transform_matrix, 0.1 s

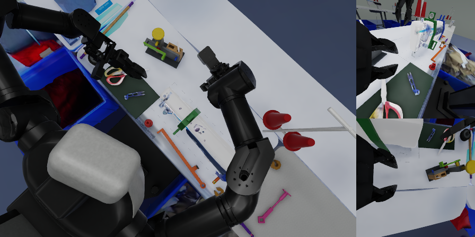R 526 -10 170, 8 24 -97, 99 -9 6, 61. L 329 228 111, 18 -72 -67, -46 53 -71, 37. Camera 263 -78 1104, 5 5 -100, 71 -70 0
right matrix: 0.069 0.994 0.083 0.526 0.966 -0.088 0.243 -0.010 0.249 0.063 -0.966 0.170; gripper: 0.061
left matrix: -0.867 -0.465 0.179 0.329 -0.436 0.535 -0.724 0.228 0.241 -0.706 -0.666 0.111; gripper: 0.037

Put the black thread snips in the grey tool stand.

right matrix: 0.070 0.994 0.083 0.526 0.966 -0.088 0.243 -0.010 0.249 0.063 -0.966 0.169; gripper: 0.062
left matrix: -0.943 -0.320 0.096 0.315 -0.302 0.692 -0.655 0.229 0.144 -0.647 -0.749 0.110; gripper: 0.038
